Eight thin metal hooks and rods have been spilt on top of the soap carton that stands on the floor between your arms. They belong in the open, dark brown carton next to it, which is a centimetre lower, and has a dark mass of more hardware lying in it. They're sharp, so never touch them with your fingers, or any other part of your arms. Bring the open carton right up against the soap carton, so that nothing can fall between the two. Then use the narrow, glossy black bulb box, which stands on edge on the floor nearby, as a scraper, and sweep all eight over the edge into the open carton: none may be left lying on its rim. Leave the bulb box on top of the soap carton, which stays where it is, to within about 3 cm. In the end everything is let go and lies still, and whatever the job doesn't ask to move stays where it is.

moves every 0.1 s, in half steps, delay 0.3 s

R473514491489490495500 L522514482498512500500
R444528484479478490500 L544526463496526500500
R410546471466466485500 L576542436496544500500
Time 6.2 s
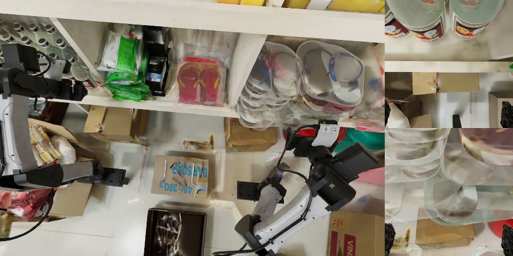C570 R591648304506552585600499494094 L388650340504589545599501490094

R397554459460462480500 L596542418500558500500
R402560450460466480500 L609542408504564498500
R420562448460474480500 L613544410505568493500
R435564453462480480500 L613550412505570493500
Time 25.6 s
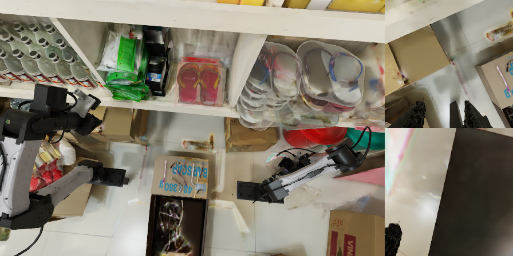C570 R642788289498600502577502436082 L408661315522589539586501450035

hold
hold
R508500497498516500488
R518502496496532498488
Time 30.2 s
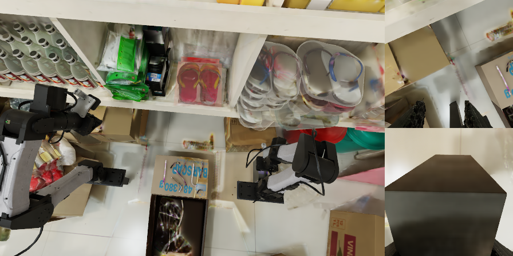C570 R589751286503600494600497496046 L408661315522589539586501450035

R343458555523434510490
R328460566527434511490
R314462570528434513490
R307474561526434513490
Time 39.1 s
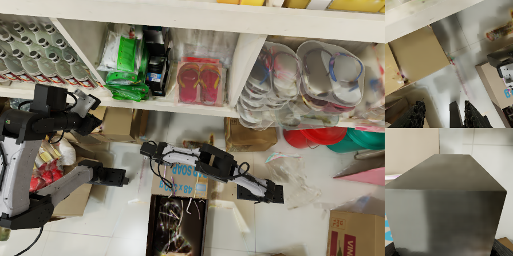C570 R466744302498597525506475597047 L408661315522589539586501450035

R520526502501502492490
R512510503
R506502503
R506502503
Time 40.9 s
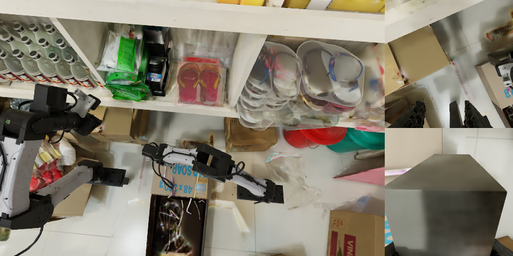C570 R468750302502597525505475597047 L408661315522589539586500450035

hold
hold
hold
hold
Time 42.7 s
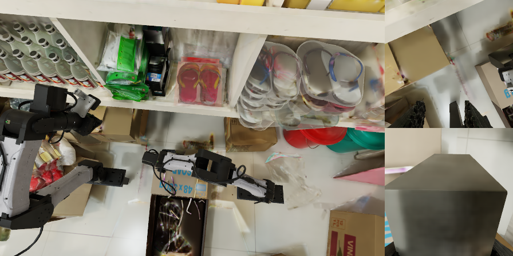C570 R469749299501593538501462593047 L408661315522589539586500450035

R523524302465484490490
R527524302463486490490
R533522301463488488490
R537522301463492488490
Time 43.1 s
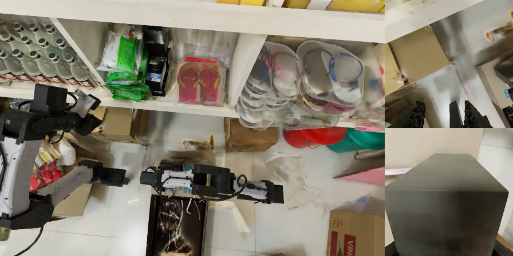C570 R468749282498591542495458591046 L408661315522589539586500450035

R541522299461494488490
R541522299461496488490
R539524313461496488490
R534524327461498488490
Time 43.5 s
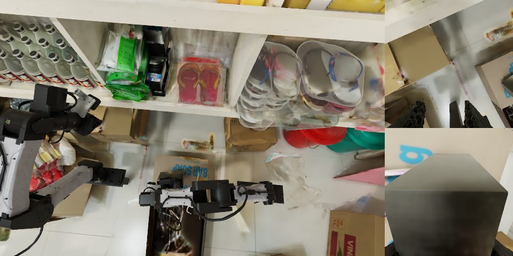C570 R468749264496590543492457590046 L408661315522589539586500450035

R518504369465500492490
R504484407469500495490
R501470434474502497490
R493452456482500500490
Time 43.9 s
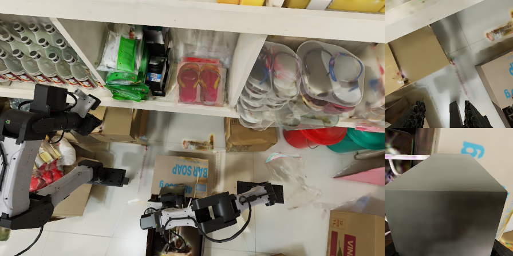C570 R471749246496592539489460591046 L408661315522589539586500450035

R490452463484498502490
R486454463486498503490
R482456462486498505490
R478454460487498507490
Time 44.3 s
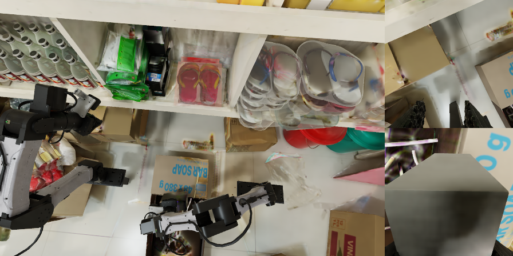C570 R474750240501595533489468594046 L408661315522589539586500450035

R478456462487498509490
R478458462487496507490
R481460468489498507490
R481466474491498507490
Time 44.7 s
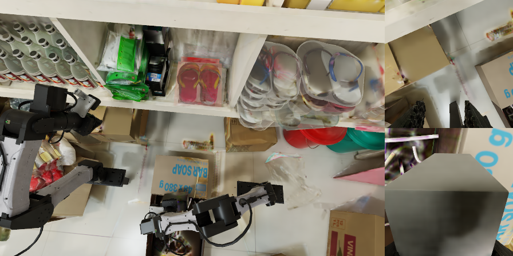C570 R474749240502595532489468594046 L408661315522589539586500450035

R490478481494498505490
R499494492
R504504500
R504506504
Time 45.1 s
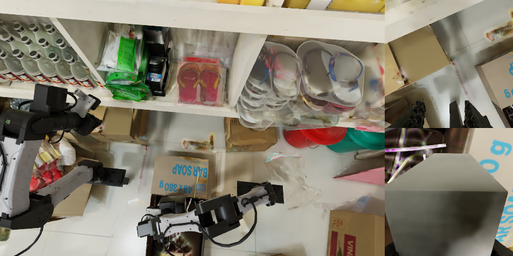C570 R471745236499596527490473596047 L408661315522589539586500450035

R502506504
R502506502
R502506502
R502506502
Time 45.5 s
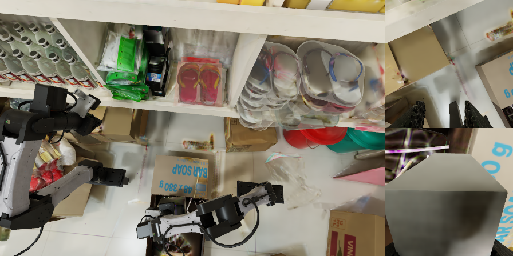C570 R471744236498596526489474596047 L408661315522589539586500450035

R502506502
R502506502
R502506502
R502506502
R487514493502514500490
R472524487502528500490
R472544487502526500490
R493570495502520496490
R523586506503510490490
R521588506503506492490
R526582501
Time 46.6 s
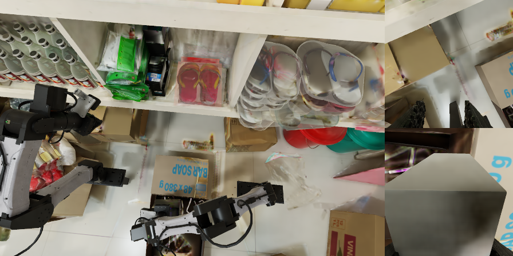C570 R465745233497597526500474597047 L408661315522589539586500450035

R536576500
R550570499
R550560495
R550550501
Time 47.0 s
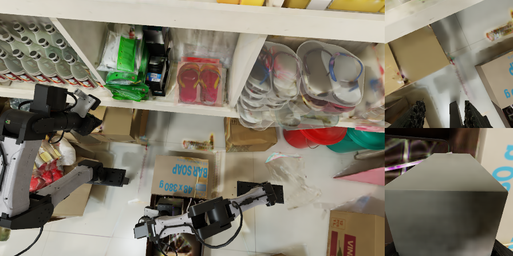C570 R469754234501596527502473596047 L408661315522589539586500450035

R549538509
R546530513
R542524516505504506490
R538520516504504504490
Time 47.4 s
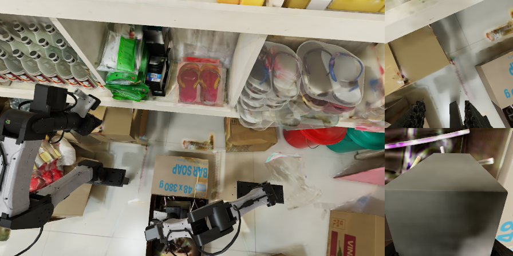C570 R479763231503597526499474597047 L408661315522589539586500450035

R538520518506504501490
R518492520506504499490
R502464522508504499490
R482430522508504499490
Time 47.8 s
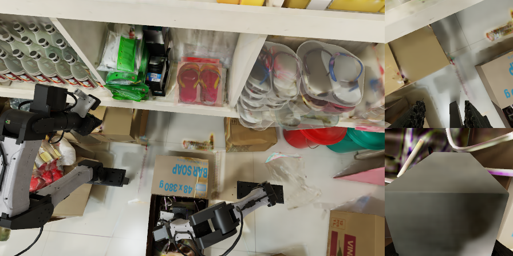C570 R484766230501597524500476597047 L408661315522589539586500450035

R466402522506504501490
R450382517506504503490
R446378520506502503490
R460396522506500501490
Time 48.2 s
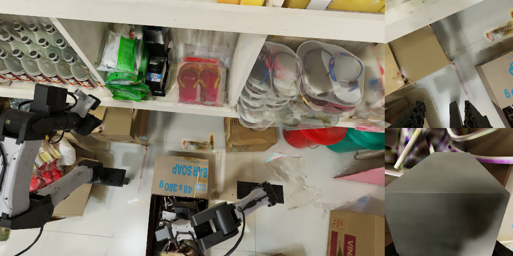C570 R487764230503597525500475597046 L408661315522589539586500450035

R478416524508500497490
R495446527509498493490
R499464524508498495490
R498476522508498497490
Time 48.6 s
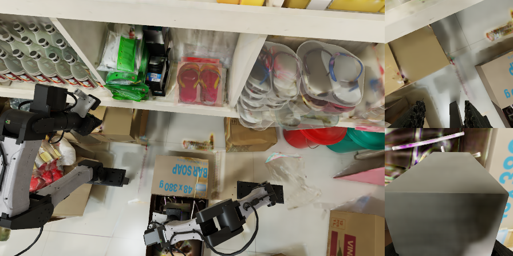C570 R477749229500597524503476597047 L408661315522589539586500450035

R496480523506498499490
R494480521506498501490
R490480521506498501490
R490480517504498502490
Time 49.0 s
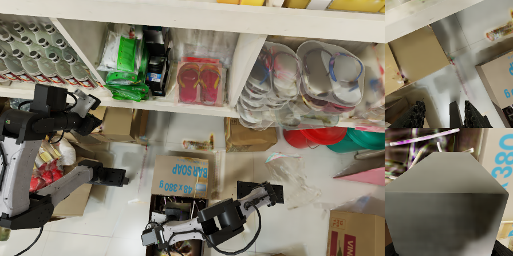C570 R478746230503597525503475597047 L408661315522589539586500450035

R491482511
R492486503
R496494498
hold
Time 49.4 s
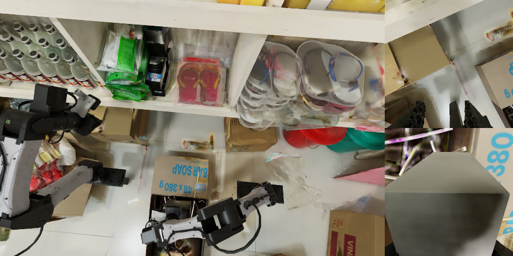C570 R478745232504596527503473596046 L408661315522589539586500450035

R500504498
R500504498
R500504498
R502504498
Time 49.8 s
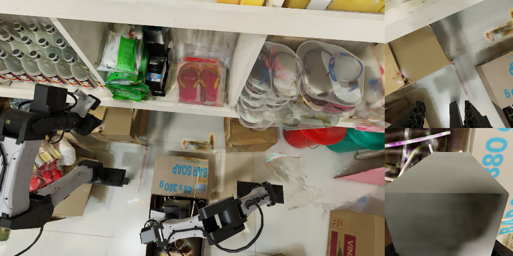C570 R477743232502596527502473596047 L408661315522589539586500450035

R502504498
R502504498
R502504498
R502504498
R502504498
R525504505490502501490
R545502511480504502490
R574502518468508503490
R574496516456510507490
R553514506455510511490
R534534496457508513490
R510558485467504512490
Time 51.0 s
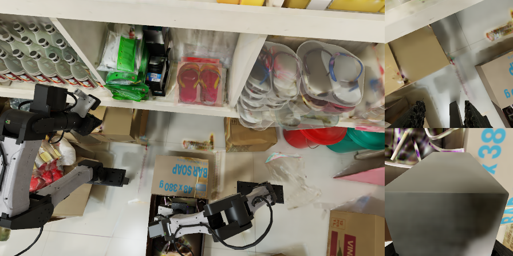C570 R488743237506597522504478597047 L408661315522589539586500450035

R498570482475500511490
R486574479483498510490
R490588485486498505490
R493592493490500499490
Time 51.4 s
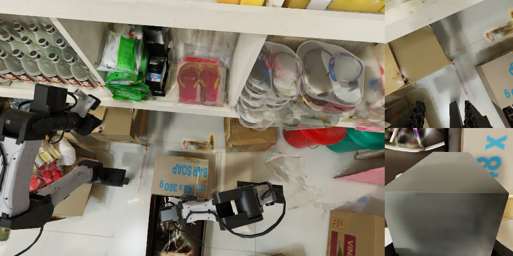C570 R495746240505600509510491599047 L408661315522589539586500450035

R485582495490500499490
R464558498490500501490
R441538498490500503490
R430528499492500505490
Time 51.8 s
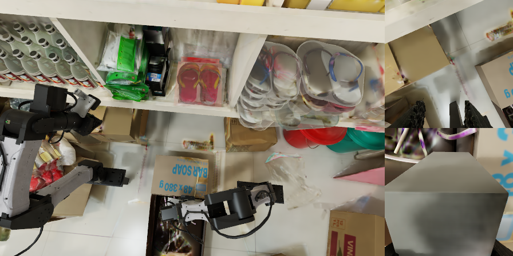C570 R493754239501600506509494599047 L408661315522589539586500450035

R440526500494500501490
R458532502495498492490
R468536505495498488490
R481538506497498486490
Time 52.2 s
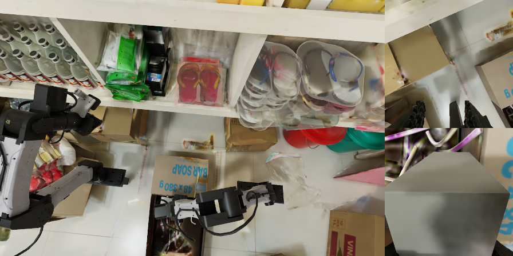C570 R482759239497600503510497599046 L408661315522589539586500450035

R488536505497500486490
R518514500497500486490
R540496498497500488490
R562468495497500488490
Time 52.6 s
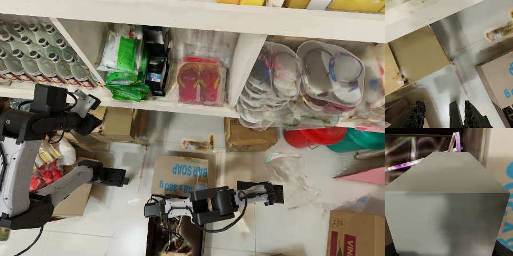C570 R471759239495600503510498600046 L408661315522589539586500450035

R570440493495500490490
R561412486494500497490
R551406485
R550426483
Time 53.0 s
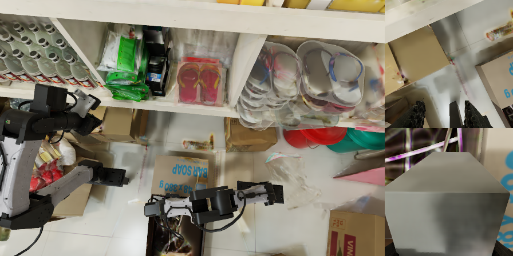C570 R476758240501600504510496599046 L408661315522589539586500450035

R552450482495500494490
R545480485495502492490
R535496488497502492490
R525504489495504492490
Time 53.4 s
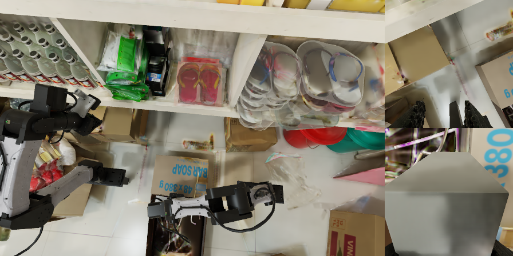C570 R480743240497600503509497600047 L408661315522589539586500450035

R521504488495504494490
R519504488496502496490
R517504488496502496490
R513502489
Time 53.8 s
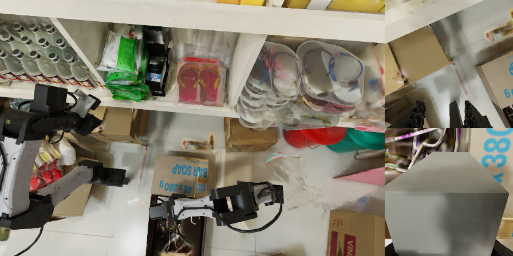C570 R483741240499600503508497600047 L408661315522589539586500450035

R505498489
R501498492
R501498494
hold
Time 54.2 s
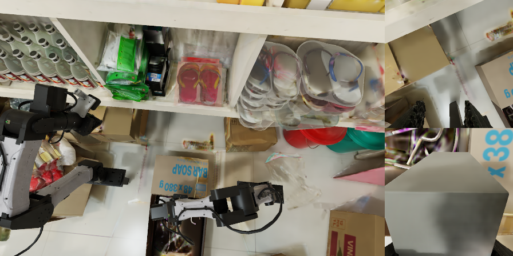C570 R485742239501600503509497600047 L408661315522589539586500450035

hold
hold
hold
hold
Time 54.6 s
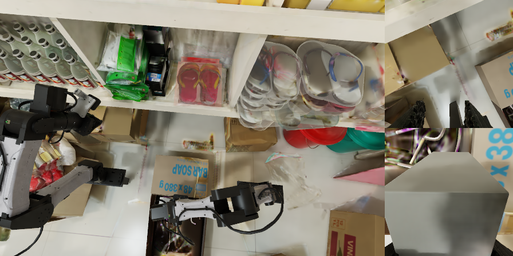C570 R485741238501600502510498600047 L408661315522589539586500450035

R501504526
R503506550
R505510582500500498490
R497512609
R492512619500496500490
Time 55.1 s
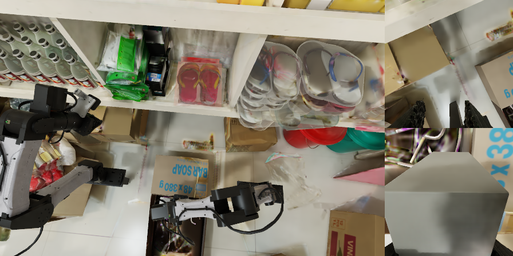C570 R486742239502600502510498600047 L408661315522589539586500450035

R494512615500492502490
R494512591500490502490
R496514573500488502490
R494528543500488502490
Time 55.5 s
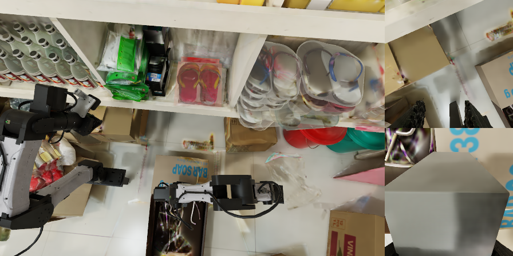C570 R488743254505600501514498599047 L408661315522589539586500450035

R493542525500490502490
R494548515500492500490
R499556512500494498490
R503556512500496496490
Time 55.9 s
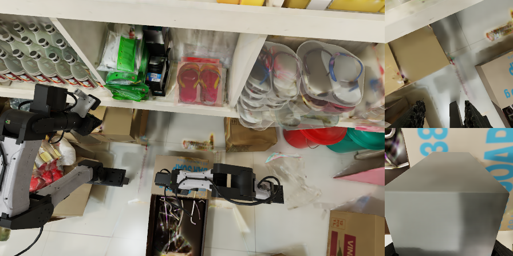C570 R488743263505600500513499599047 L408661315522589539586500450035

R505550512
R505542512
R505538512
R505536512
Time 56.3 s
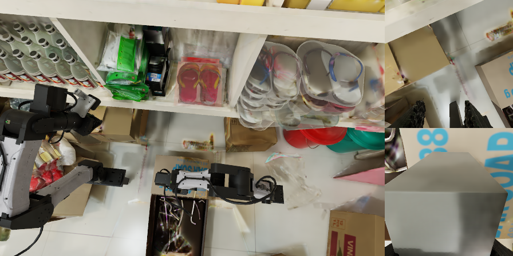C570 R487746264503600500511499599046 L408661315522589539586500450035

R507536511499496494490
R507536511499496494490
R507530509
R499514506
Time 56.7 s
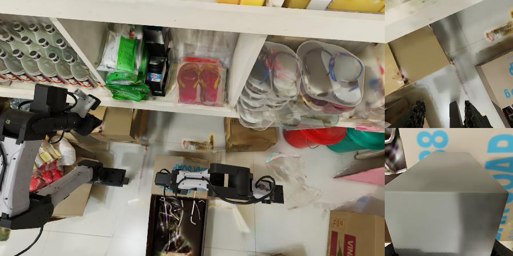C570 R487747264502600501510499599046 L408661315522589539586500450035

R496506504
R496506502
R496506502
R496504502
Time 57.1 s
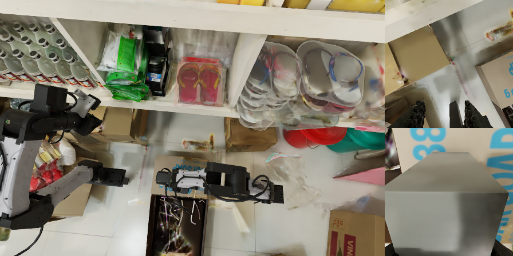C570 R488750265505600500509500600046 L408661315522589539586500450035

R496504502
R498504502
R498504502
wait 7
R498504500502502500529
R498504500502502500529
R498504500502502500526
R498490500
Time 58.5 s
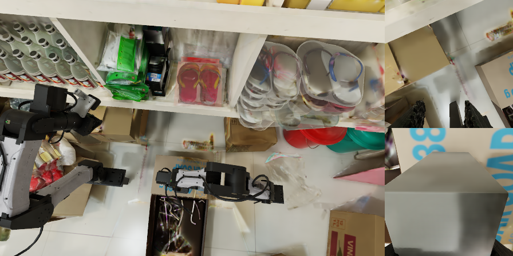C570 R488750265505600499509500600047 L408661315522589539586500450035

R494484501
R494484501
R494454501
R494426501
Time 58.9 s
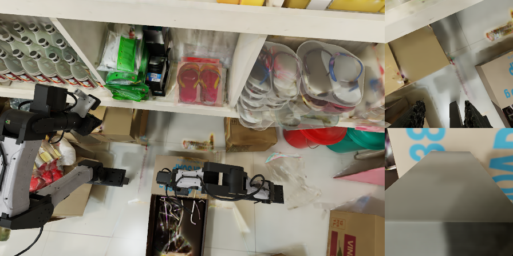C570 R488753265506600499509500600074 L408661315522589539586500450035

R508382499
R524350497
R582370491
R633408488501500494500
R679452485501500486500
R683474485500500484500
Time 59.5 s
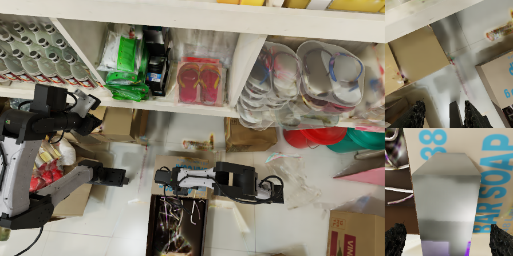C570 R487737265500600500509500600074 L408661315522589539586500450035

R644478491501500490500
R608480495
R566488499
R544496501501500494500
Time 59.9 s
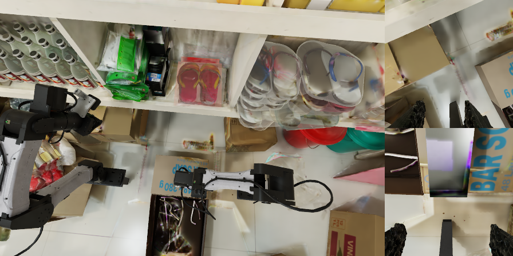C570 R510728262502600500509500600074 L408661315522589539586500450035

R531500505501500492500
R529502505501500492500
R528502503501500492500
R528502503501500492500
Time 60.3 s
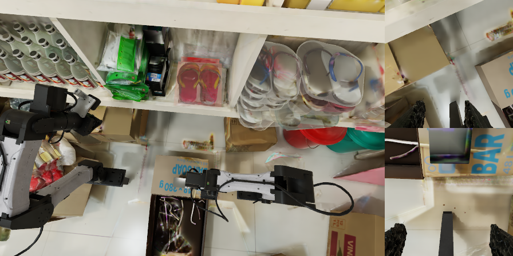C570 R517725261500600500509500600074 L408661315522589539586500450035

R524500503501500494500
R516498502
R508498501
hold
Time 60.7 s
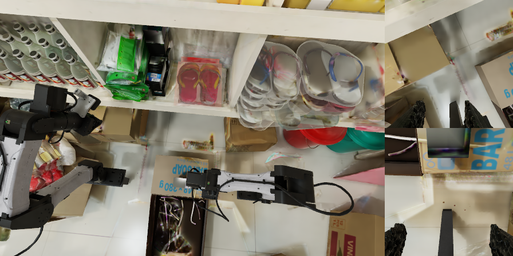C570 R519726262503600500510500600074 L408661315522589539586500450035

hold
hold
hold
hold
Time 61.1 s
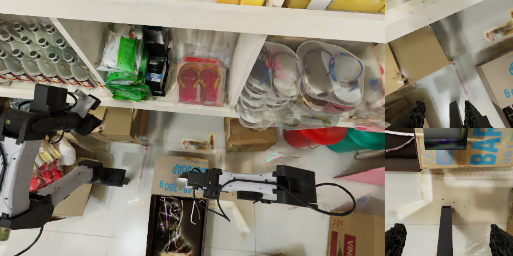C570 R521725262504600500510499600074 L408661315522589539586500450035

hold
hold
hold
hold
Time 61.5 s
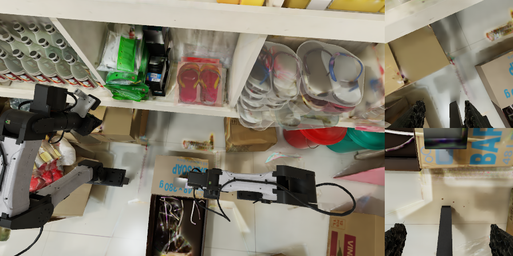C570 R521725262504600500509499600074 L408661315522589539586500450035

hold
hold
hold
hold
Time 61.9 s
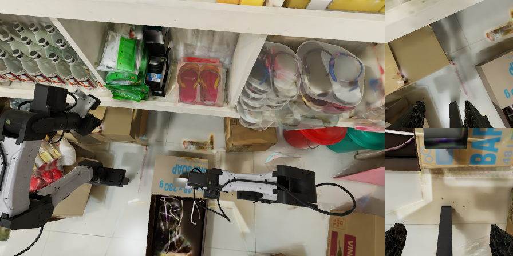C570 R521725262504600500509499600074 L408661315522589539586500450035

hold
hold
hold
hold
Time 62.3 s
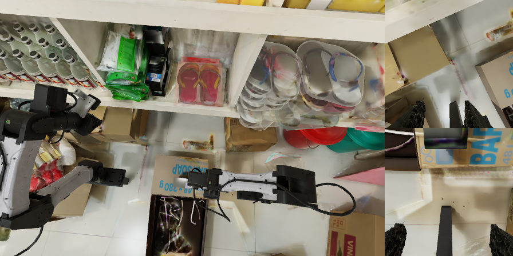C570 R521725262504600500509499600074 L408661315522589539586500450035

done
